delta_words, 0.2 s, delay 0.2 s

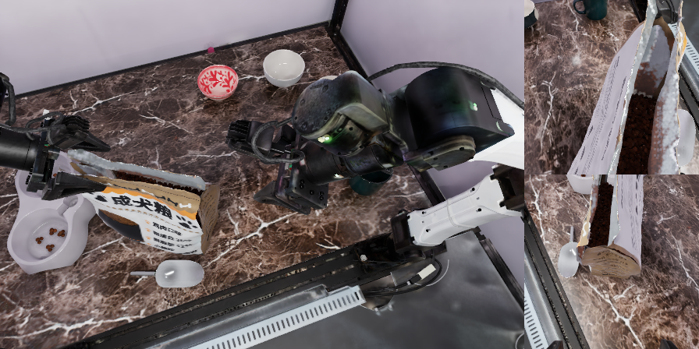R 10 438 207, -67 74 12, 16 -1 99, 60. L -264 495 254, 79 61 7, 9 0 -100, 71. Camera 790, 1 90 44, 100 -1 0

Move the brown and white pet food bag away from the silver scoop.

R open 1 L down 1 tipaway 0 close 40
